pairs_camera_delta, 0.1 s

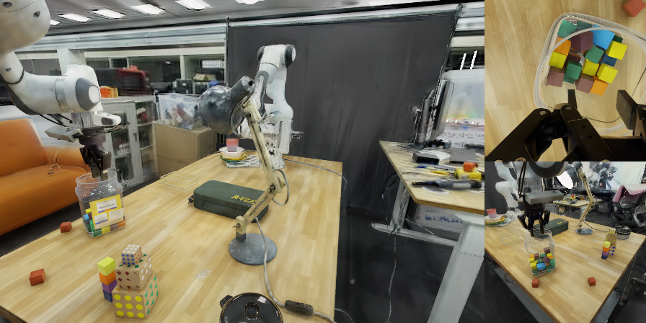R -484 48 810, -1 95 31, -86 -16 48, 45. Camera 490, 2 -95 -30

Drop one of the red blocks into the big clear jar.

position x=-4 y=-38 z=-33 rotation rx=-0.8 ry=+1.3 rz=+1.1 grip=+1
